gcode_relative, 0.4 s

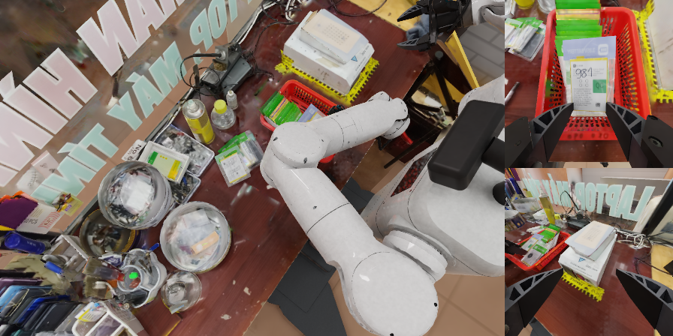R 258 -514 212, 70 41 -59, 51 -86 0, 89. L 250 -168 84, 37 2 -93, 5 -100 0, 59. Camera 189 290 1052, 18 -21 -96, -78 -62 -1

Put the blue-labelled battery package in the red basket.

T2 G91 G1 X-0.5 Y0.9 Z-21.9 A0.0 B0.0 C0.0 S44.3
